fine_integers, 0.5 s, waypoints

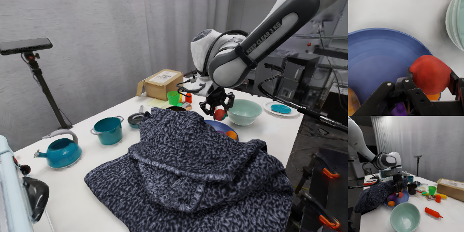R 565 -18 103, -13 -31 -94, -70 -65 31, 48. Camera 297 569 500, 57 -62 -54, -75 -66 -4
56478,-1826,10300,25754,-10904,36,4808

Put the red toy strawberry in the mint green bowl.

55097,-2142,11479,25665,-10841,-109,754
